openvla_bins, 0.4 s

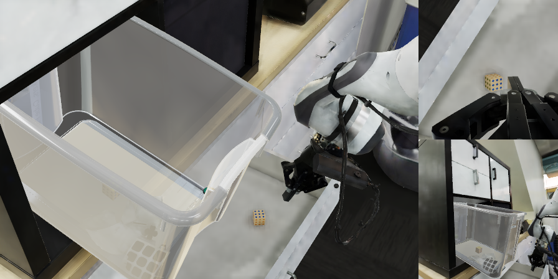R 188 134 1222, -46 73 50, -88 -32 -35, 0. Camera 784, 0 -73 -68

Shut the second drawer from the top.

155 186 120 130 125 132 0
